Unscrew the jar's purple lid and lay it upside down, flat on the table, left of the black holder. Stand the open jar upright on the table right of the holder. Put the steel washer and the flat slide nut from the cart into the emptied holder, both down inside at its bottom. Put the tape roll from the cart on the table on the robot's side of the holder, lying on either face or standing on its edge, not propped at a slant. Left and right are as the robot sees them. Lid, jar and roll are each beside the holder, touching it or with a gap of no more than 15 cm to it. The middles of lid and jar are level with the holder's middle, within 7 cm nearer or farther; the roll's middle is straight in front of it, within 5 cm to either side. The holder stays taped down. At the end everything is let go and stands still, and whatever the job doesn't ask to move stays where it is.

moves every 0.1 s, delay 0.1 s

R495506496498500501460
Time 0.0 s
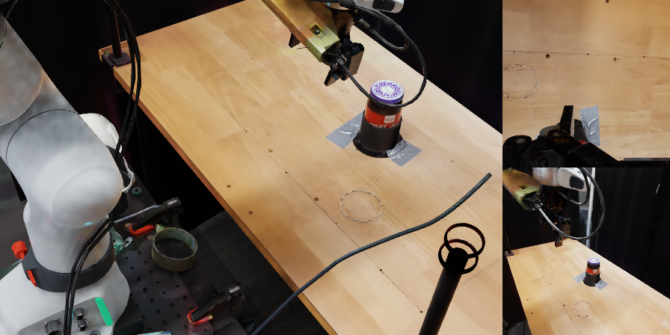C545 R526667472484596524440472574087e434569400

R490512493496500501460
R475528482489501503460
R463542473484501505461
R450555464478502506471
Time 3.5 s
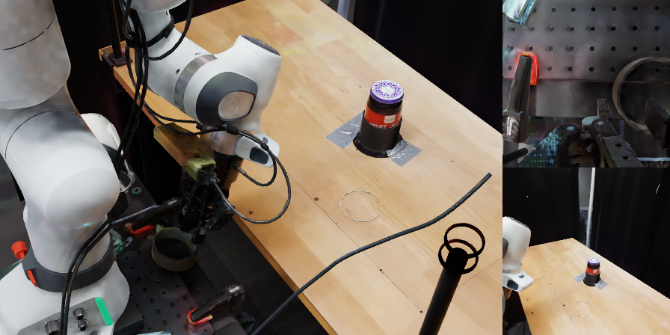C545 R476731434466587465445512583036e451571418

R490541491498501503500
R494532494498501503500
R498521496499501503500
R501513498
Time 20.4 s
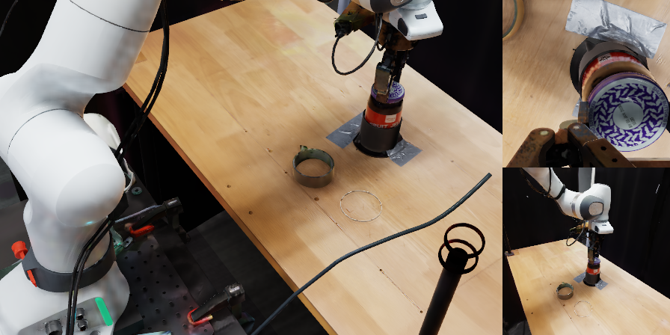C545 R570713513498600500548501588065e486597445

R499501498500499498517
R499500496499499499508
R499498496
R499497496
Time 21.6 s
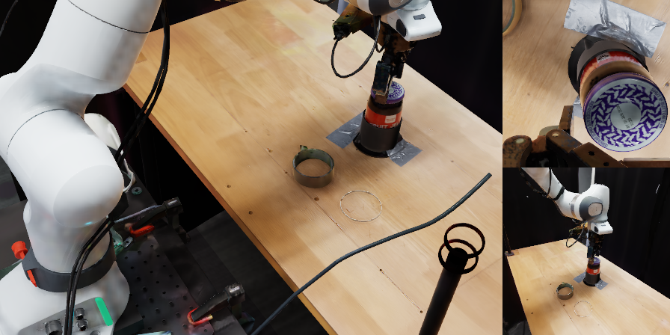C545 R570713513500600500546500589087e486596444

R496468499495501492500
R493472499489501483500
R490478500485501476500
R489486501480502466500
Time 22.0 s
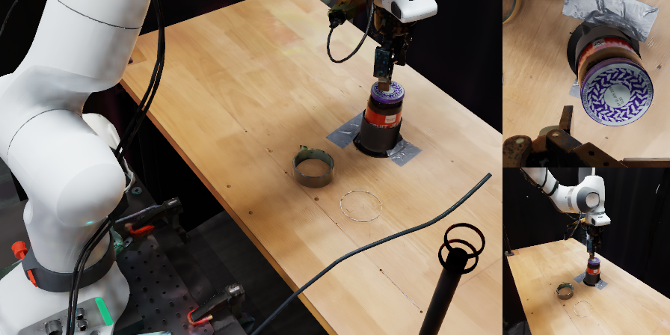C545 R571705513512599494547500588087e481592444

R490491504479502460500e453494532
R494495503478501456500
R499497502478500455500
R507500499477500456500
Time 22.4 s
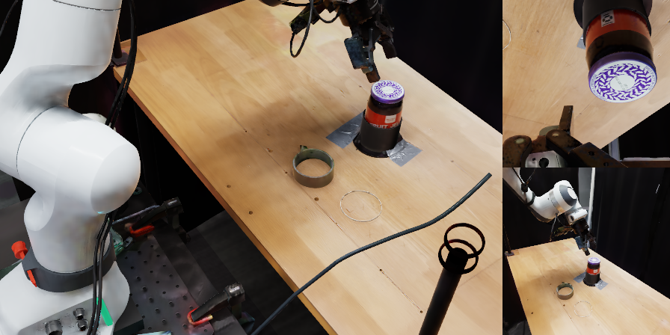C545 R568702513544586473549502587087e470590451

R515503496476501456500
R521505497476501456500
R525505499476500457500
R525503505479500461500
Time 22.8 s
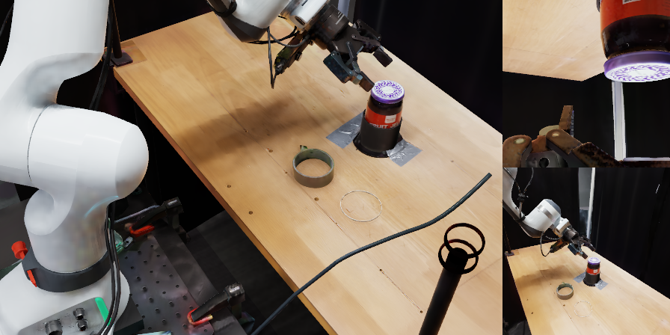C545 R568703509576547456550501587087e460597465

R523501509481499465500
R519499513486499473500
R516497515489499479500
R512494516493499487500
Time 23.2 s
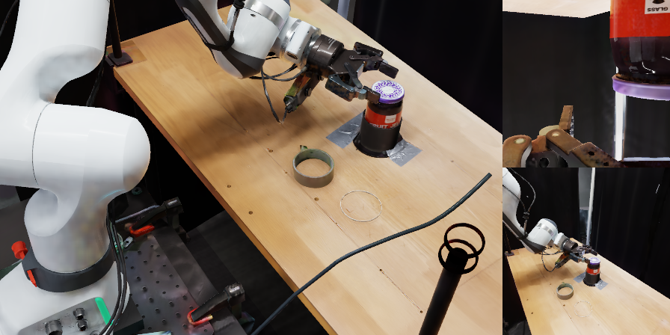C545 R572705506586514450550501586087e456612477

R509492515495499492500
R507492514497499495500
R505492513498500496500
R504493512498500496500
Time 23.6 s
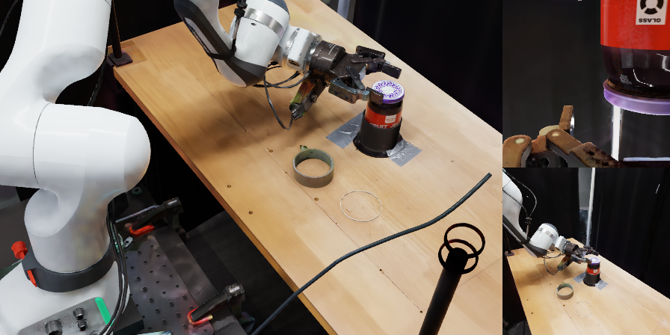C545 R574705507586507450550500587087e455617480

R503494511498500497500
R503497509497500498500
R502499506
R501501503
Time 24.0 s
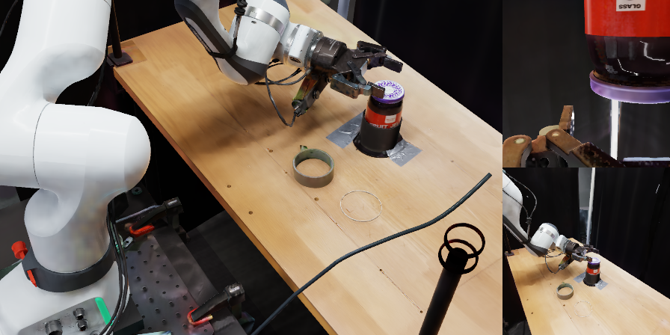C545 R575703509587504451549499587087e455619480

hold
hold
R499500498
R498500497
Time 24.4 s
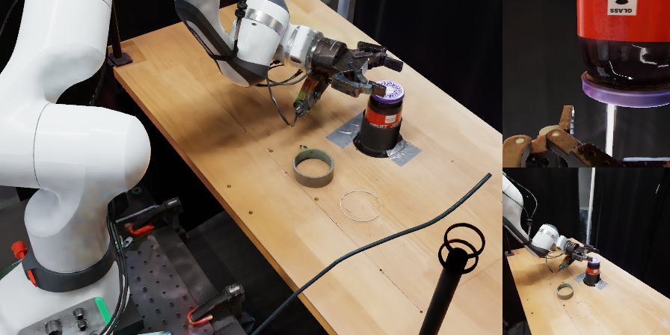C545 R575704510587502451549501587087e455621481

R498500498
R498500498
R498500499
R499499499
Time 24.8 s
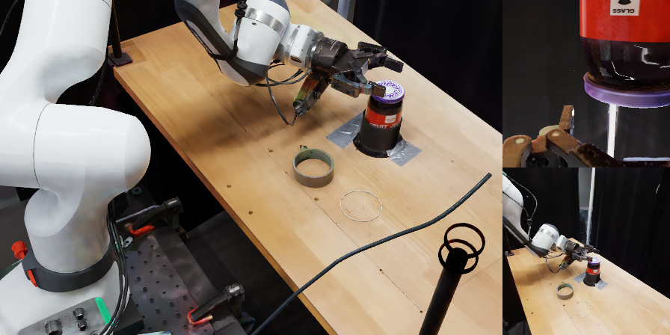C545 R575704510587503450550501587087e455621481

hold
hold
hold
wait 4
R499501498
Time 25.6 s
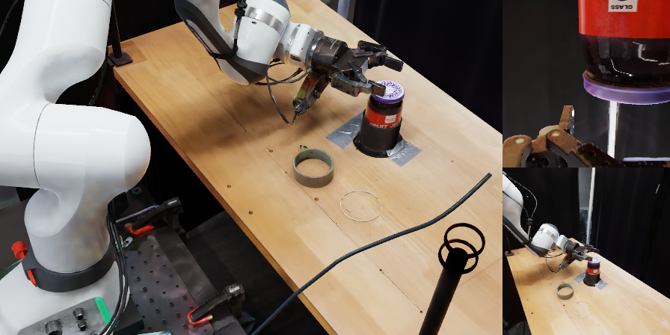C545 R575703510587503450550501587087e455621481

R499501498
R499501498
R499506498
R499510499
R499517499
R499523500
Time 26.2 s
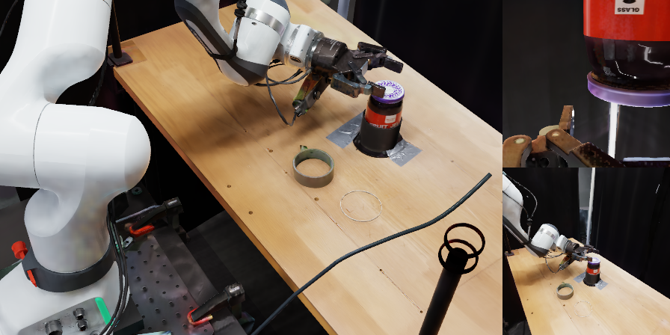C545 R575704509586503450550501586087e455621481

R501524501
R502524502
R504519503
R505514504503499498500
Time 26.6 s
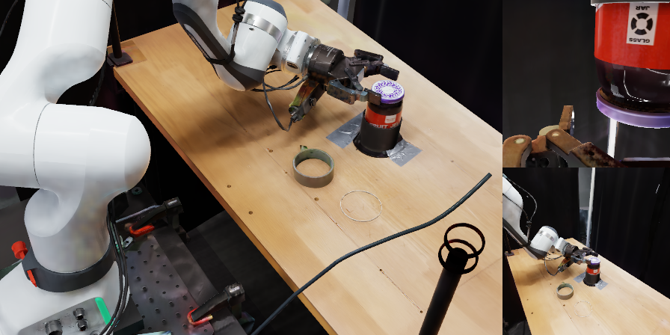C545 R573708508586504449550503586087e455622482

R506511505503499498500
R506509506503499498500
R506509506503499498500
R506509506503499498500
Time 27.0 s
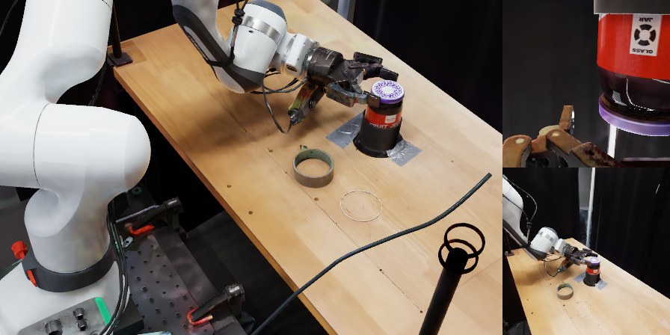C545 R573709508586504449550503586087e455623482

R506509506502499499460
R505508505501499499460
R504505504501499500460
R502502502501499500460
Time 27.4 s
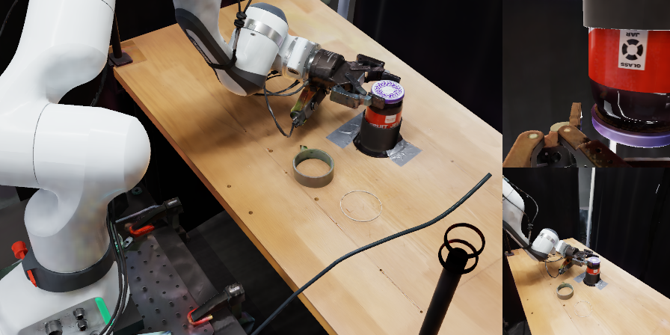C545 R574711509587503450550501587071e456625483

R501501499500500500460
R500501498500500501460
R500501499500500501460
R500501499500500501460
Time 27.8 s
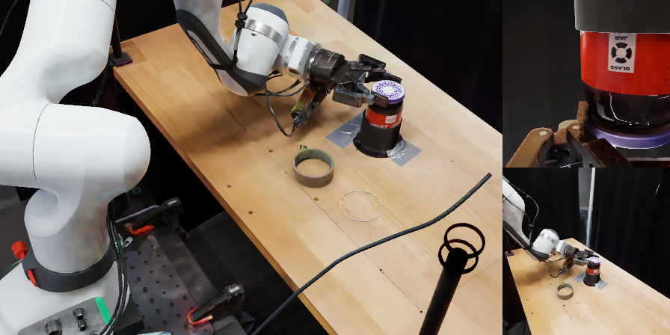C545 R574711510587503450550500587066e456626483

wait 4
R500494499
R500487499
R500482499
R500476499
R499477499
R499480498
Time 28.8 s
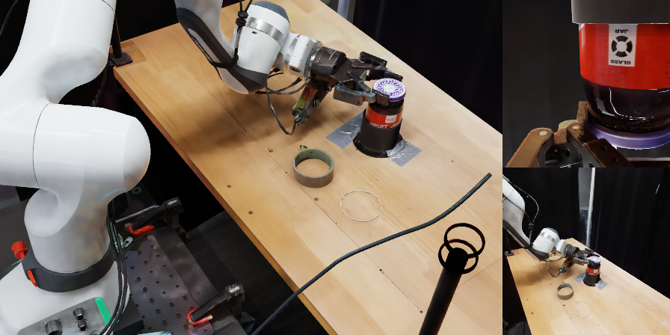C545 R575709510586504450550499587066e456625482

R498484497
R498487497
R497490498
R496493500
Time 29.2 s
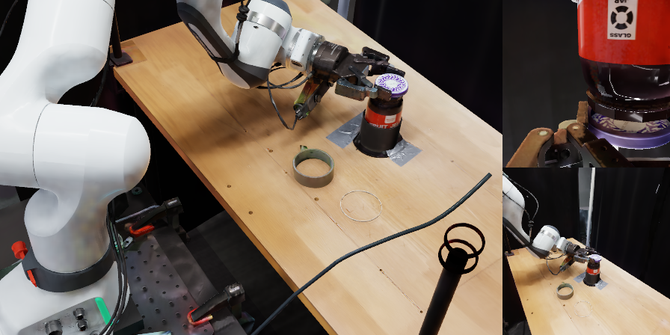C545 R575706509586504449551499586066e456622482

R497495501
R498498501
hold
hold
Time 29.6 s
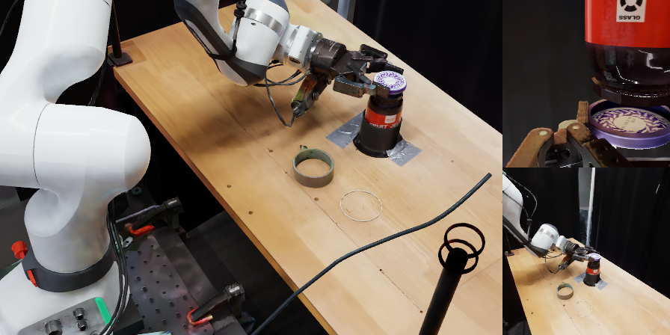C545 R574705509586504450550501587066e455620481

R502500501
R502500501
R501500501
R501501502
R501501502
R501501502
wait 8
R501502499
hold
hold
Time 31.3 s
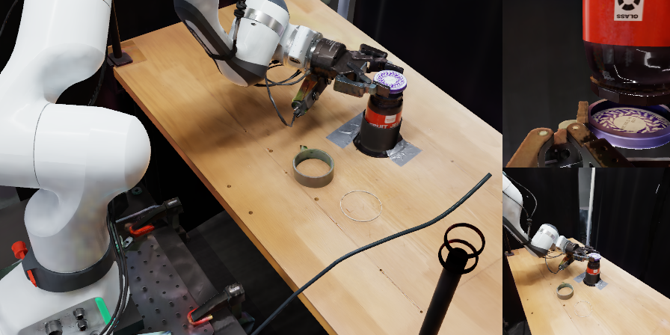C545 R574705510587504450550501587066e455620481

hold
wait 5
R495498502495499503490
R491496504491499507490
R481491511477497517490
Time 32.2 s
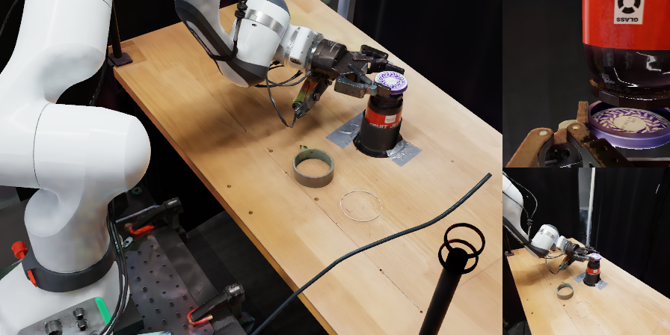C545 R575705510587504450550502587066e455621481

R471485516465496526490
R464484522451493534490
R461484522444491538490
R468486512455493530490
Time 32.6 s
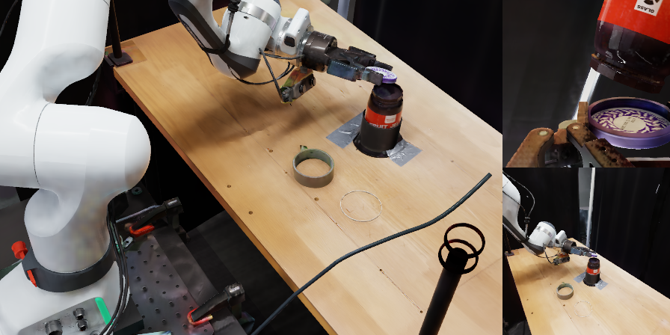C545 R571705515588507452543534584066e454619481

R470493510451489532490
R473499509447487533490
R478501506456488528490
R479505509454487530490
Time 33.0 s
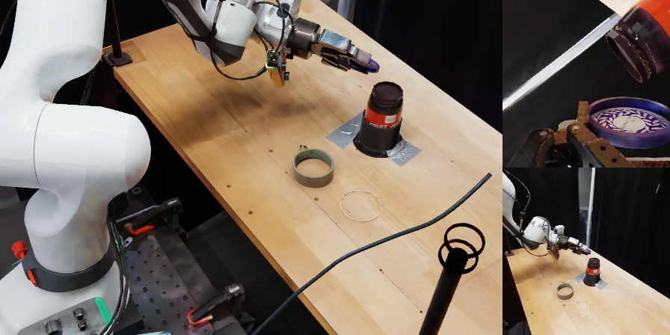C545 R562703523589514457513584553066e452613479

R485503505466490524490
R484505508460488528490
R487504505469490523490
R484506509461488528490
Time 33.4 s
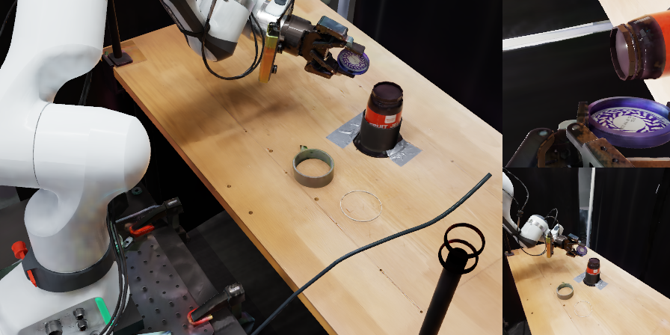C545 R558705527589519459487598517066e453612477

R486505507469490523490
R483507510462488528490
R485506508469491523490
R485517511460487529490
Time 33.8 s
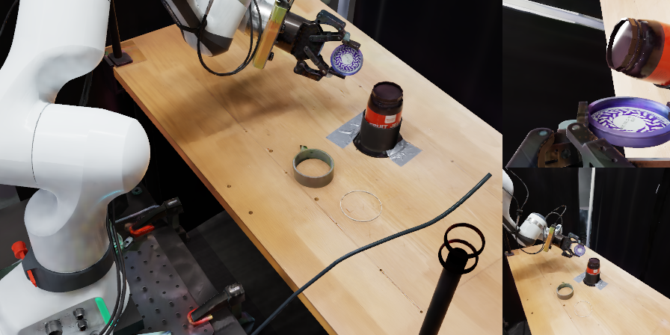C545 R556707530589524461468594485066e454610476

R486526512454484533490
R488524509462487528490
R493538509460483529490
R497552509455479532490
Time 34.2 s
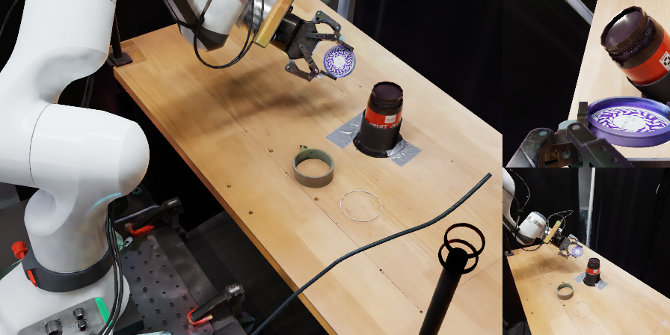C545 R552712534586533462450565442066e457611476

R499563508454477533490
R501567507456477531490
R500562506468483523490
R499554506479489516490
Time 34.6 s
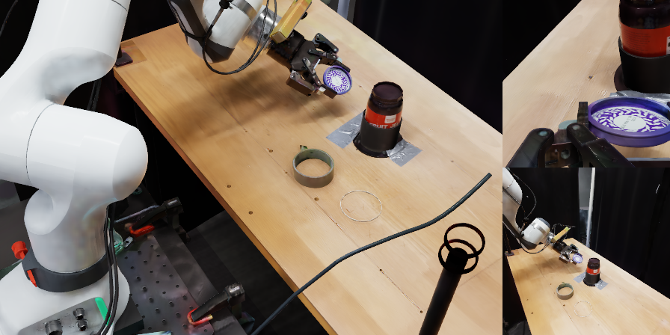C545 R553728535583543465454517413066e462617478

R497541506488494510490
R495531506494497506490
R495519506497499504490
R495512504498500503490
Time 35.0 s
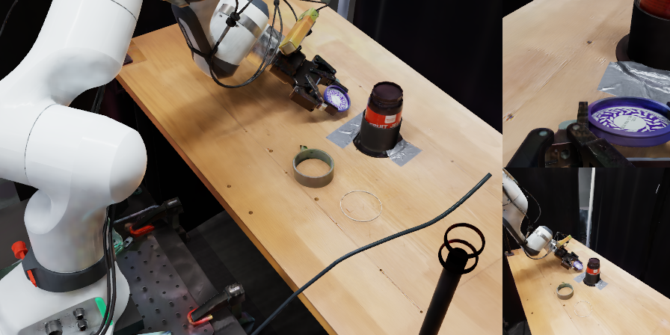C545 R554739535582545465460502408066e465625480

R495507503499500503490
R495505502499501503490
R495505501499501503490
R495505501499501503490
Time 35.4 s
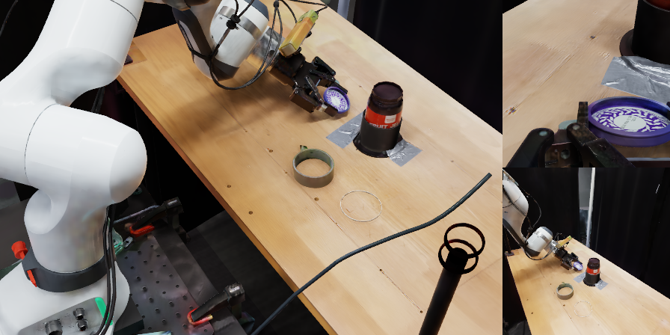C545 R554740536582545465460502408066e465626480

R495505500499500502519
R496504500499500502519
R498502500499500501519
R499500501500500500513
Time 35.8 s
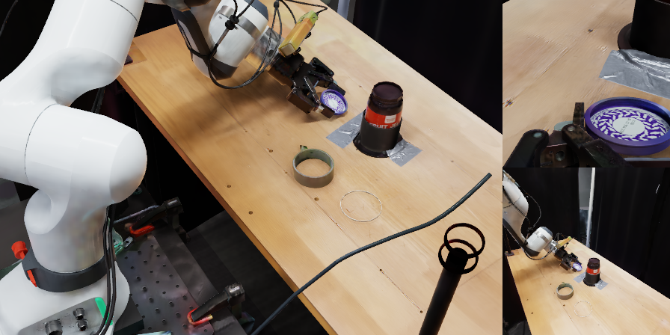C545 R553741536581547464460500409075e465627480

R500499501500500500505
hold
hold
hold
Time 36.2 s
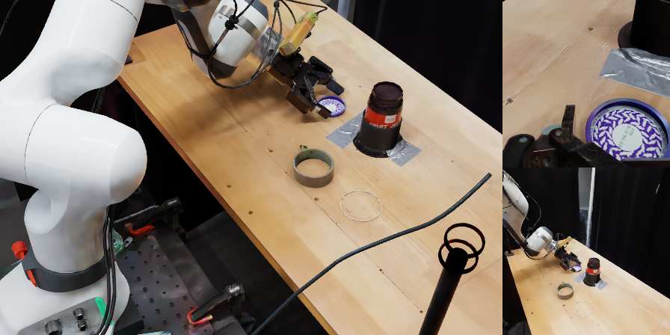C545 R552741537580547464460500409085e465627480

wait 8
R500492500
R500484499
R502465493
R503448487500502500500
R507442467500505500500
R509444447499509500500
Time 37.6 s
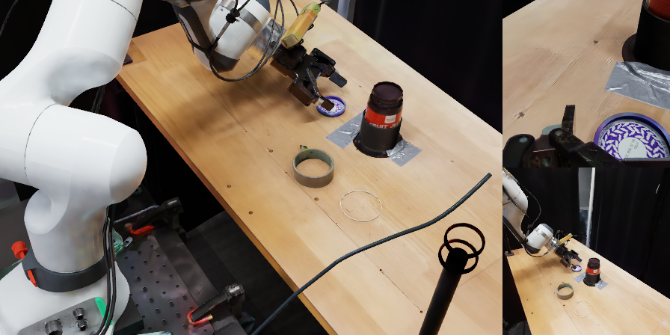C545 R554735537581547465459501409085e465623479

R515457436498509500500
R519470433498509501500
R522484443499506501500
R524493455499503501500
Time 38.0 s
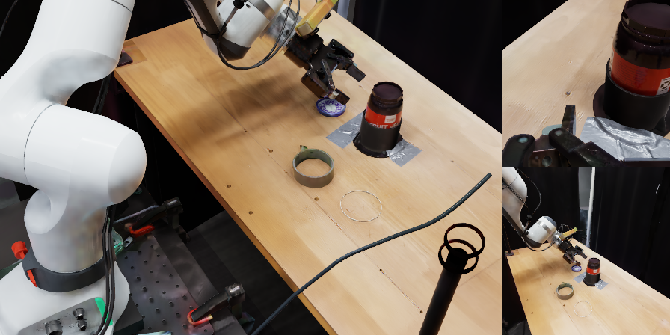C545 R561723524578546458452500412085e466613474

R524498466
R526500473
R523499479
R520499483
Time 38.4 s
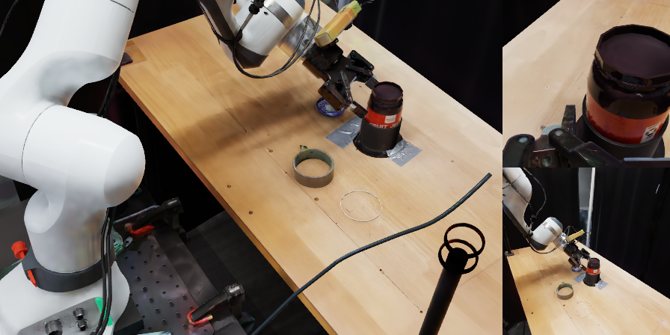C545 R568723515576547454449499414085e469611471

R512498489
R506498493
R502497496
R501497497
